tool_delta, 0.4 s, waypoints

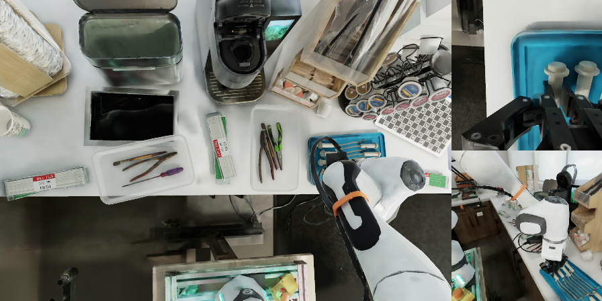R 503 865 -16, 0 100 0, -1 0 100, 15. Camera 891, 16 98 6, 99 -16 0

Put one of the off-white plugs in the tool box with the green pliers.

R527490428510498460485
